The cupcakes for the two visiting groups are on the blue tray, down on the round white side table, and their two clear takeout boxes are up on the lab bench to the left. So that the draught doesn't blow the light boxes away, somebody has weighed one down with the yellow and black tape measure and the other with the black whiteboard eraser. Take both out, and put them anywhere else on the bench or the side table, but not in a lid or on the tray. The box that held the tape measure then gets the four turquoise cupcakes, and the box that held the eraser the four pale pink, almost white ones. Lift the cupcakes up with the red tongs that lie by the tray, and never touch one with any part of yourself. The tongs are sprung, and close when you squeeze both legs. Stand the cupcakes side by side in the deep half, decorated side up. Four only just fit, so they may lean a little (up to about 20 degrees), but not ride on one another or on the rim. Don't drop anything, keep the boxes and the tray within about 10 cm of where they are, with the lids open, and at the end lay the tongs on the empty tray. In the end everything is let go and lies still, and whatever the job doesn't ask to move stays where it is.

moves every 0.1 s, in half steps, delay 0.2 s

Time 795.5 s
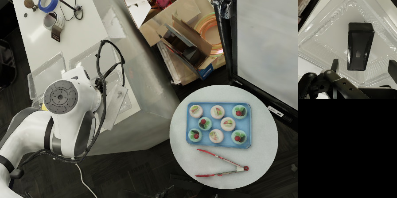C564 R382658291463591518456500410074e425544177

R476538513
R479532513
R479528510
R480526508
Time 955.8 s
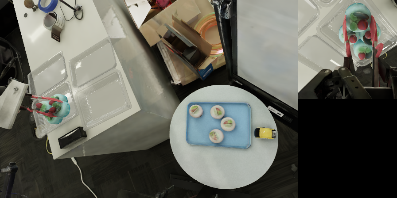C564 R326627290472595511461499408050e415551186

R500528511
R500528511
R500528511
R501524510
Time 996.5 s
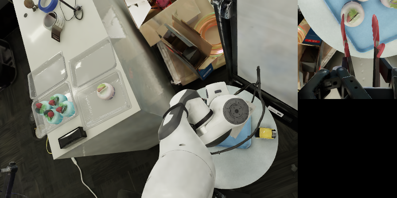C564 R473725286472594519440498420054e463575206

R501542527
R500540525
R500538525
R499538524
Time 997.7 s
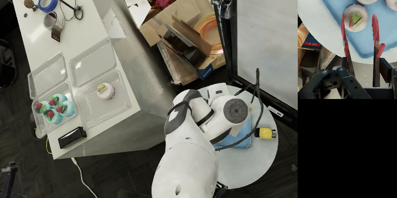C564 R473732288473594520439499420054e464582209

R501508507
R503502503
R503496500
R501494499
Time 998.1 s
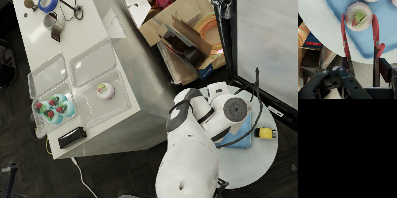C564 R473735290472594520439499421054e465584210

R499494499
R497494497
R497494497
R499496496
R499496496
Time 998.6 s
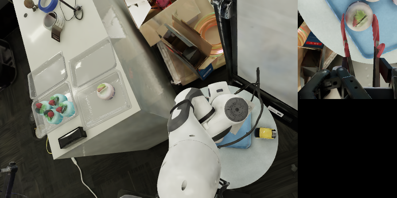C564 R473735290472594521439499421054e465585210

R499496496
R499496496
R499496496
R499496496
R499496496
R499498496
R499498493
R500500494
R499500496
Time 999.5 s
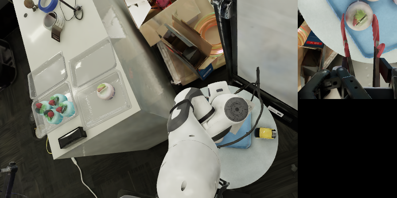C564 R473734290472594521439500421054e465584210

hold
hold
R500500500499500499481
R500500500499500499481
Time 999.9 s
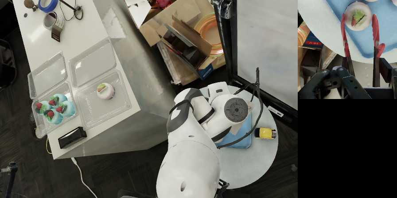C564 R473734290472594521439499421054e465584210

R500500500499500499484
R501500499499500499486
R503500500499500499486
R503500500499500499486
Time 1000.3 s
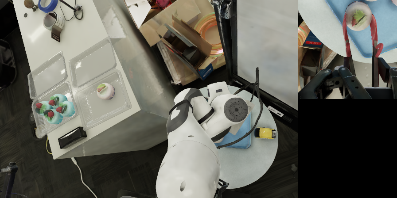C564 R473734290472594521439499421050e465584210

hold
hold
hold
hold
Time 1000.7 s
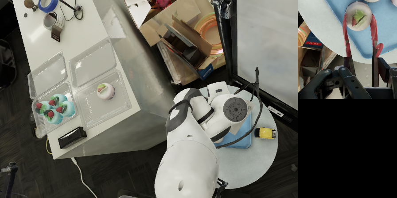C564 R473734290473594520440500420050e464584210

hold
hold
hold
hold
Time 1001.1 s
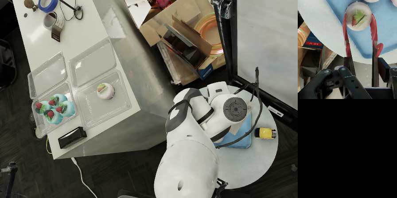C564 R473734290473594520439500421050e464584210

R500454500
R500410500
R493368499
R484342493499502501490
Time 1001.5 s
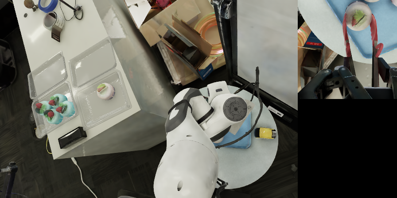C564 R474731291473594521439500421050e463580208

R467336487499506501490
R452340483499508501490
R438350480497512500490
R432358480497514500490
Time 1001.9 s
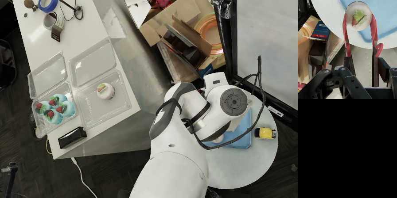C564 R471708294474594522437501423050e457567202

R429362480497516500490
R431364482497516500490
R434364484497516500490
R436362484497516500490
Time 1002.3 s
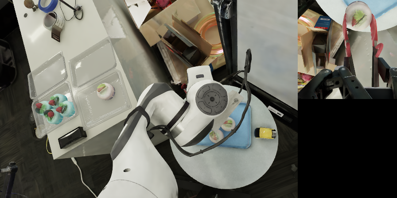C564 R461687294476594524431500428050e448554191

R436362487499516501490
R438362489499516501490
R439364490500516500490
R439366490499516499490
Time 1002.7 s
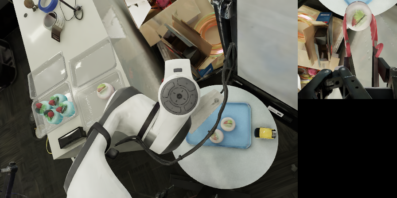C564 R451666294477594526424500435050e441545179

R439366493499518499490
R438366494500518500490
R438366497500516500490
R436366501500516500490
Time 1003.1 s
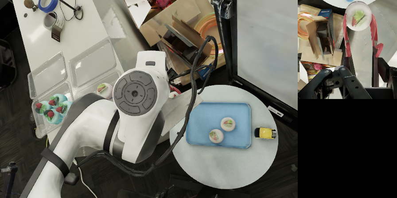C564 R441645294480594528418500442050e437540167

R429368506500516500490
R421372511500518500490
R404386511497518500490
R391396513497518500490
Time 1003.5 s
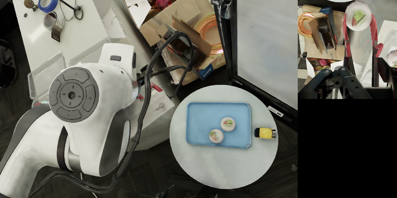C564 R431625293483594530413500451050e434537158

R391424513499516499490
R397446516500516500490
R404462514499514499490
R435478514497508500490
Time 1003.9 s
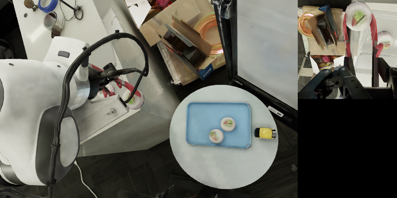C564 R414611292486594531408500460050e432536153

R432486514497508500490
R426492514499508499490
R411496516499510499490
R426498517
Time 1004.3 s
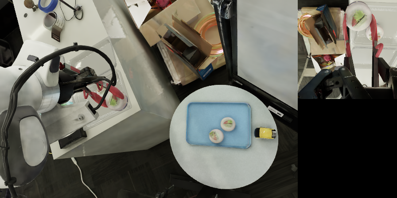C564 R404609292488594532406500466050e430536153

R421506520499506501490
R419512521499506501490
R412516523500508500490
R424514525
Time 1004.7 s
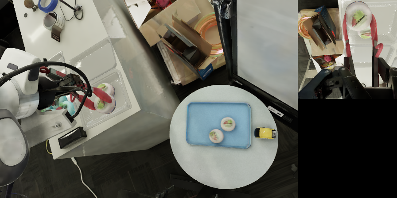C564 R393609290490594532404500471050e429537153

R428514527501504501490
R438512528
R443510531503502503490
R446508531
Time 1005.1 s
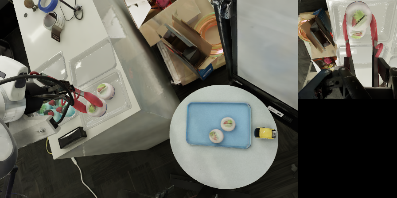C564 R384611289493595531403501475050e427537155

R450508530503500503490
R456506530
R459506530
R462504530503500503490
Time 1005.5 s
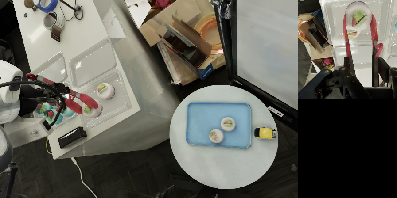C564 R379612289493595531403501477050e427537157

R462504530
R460504528
R466504528
R472502528
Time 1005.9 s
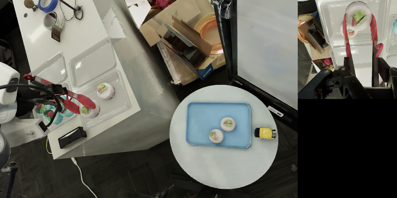C564 R376613289494595531402501479050e426538158

R476502530
R477500528
R477500528
R479500527
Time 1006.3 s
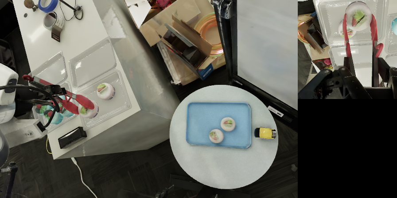C564 R375613289494595531402501479050e426538159

R482502524
R490502518
R496502513
R503500506
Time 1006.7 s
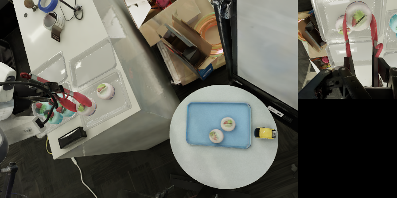C564 R372613292492594532403500478050e426538161

R504498501
R506496497
R503498494
R503498494
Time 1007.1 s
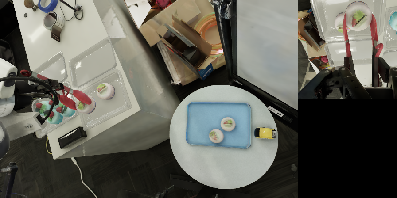C564 R372614293492594532402499478050e426539163

R503498494
R503498494
R503498494
R503498494
R503500494
R503500494
R503502494
R503502494
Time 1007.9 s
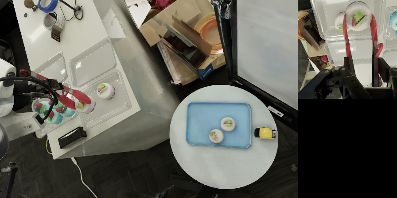C564 R372613293492594533403499478050e426539162

R504504496
R504504496
R503502497
hold
hold
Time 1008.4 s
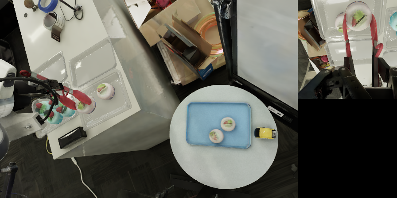C564 R373613293492594533403500477050e426539162

hold
R500522497
R500542497
R499560499
R497570503
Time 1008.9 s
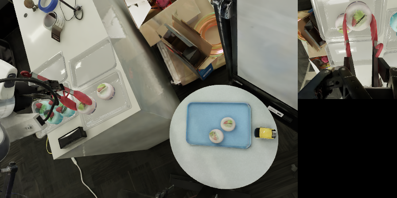C564 R373615292493595532403500477050e426539162

R497562508
R494550511
R494540514
R493534516
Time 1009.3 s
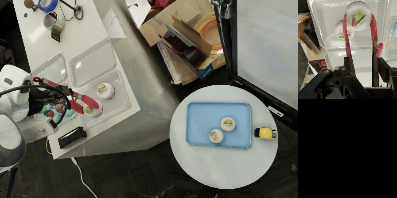C564 R374624290493595531403500476050e426539163

R492532514
R492534514
R492532514
R492530514503506503490
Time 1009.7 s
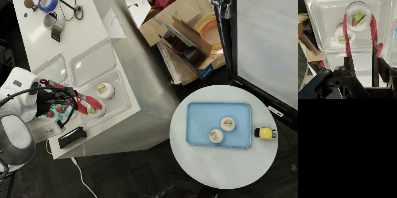C564 R374628290493595531403501476050e426539164

R492528514503506503490
R492526514503506503490
R492526514503506503490
R492526514503506503490
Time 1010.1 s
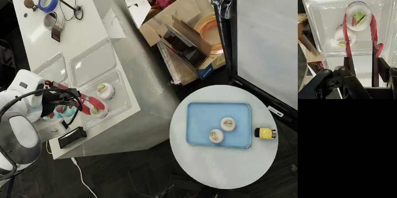C564 R374632290493595532403501476050e426539165

R490522513503506503490
R490516513
R490510513
R490508513
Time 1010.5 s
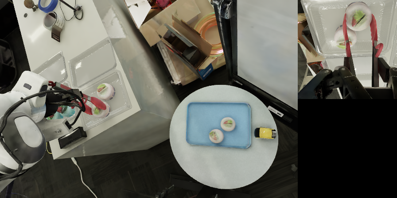C564 R374634291493594532403501476050e426540166

R490508513
R490508513
R490508510
R492504508
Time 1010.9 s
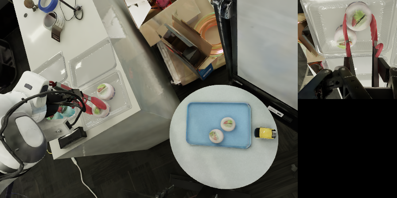C564 R374634291493594533403501477049e426540166

R492502506
R493498504
R494496503
R496494501
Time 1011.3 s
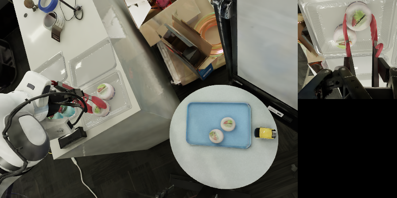C564 R373636292493594533402500478049e426540167

R497496503
hold
hold
hold
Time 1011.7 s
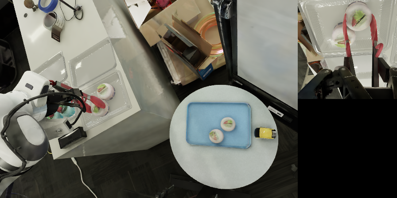C564 R372635292492594534402500478049e425540167

hold
hold
hold
R503500497
R503500497
R503500497
R503500497
R503500497
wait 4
R501498499500498500514
R501498499500498500505
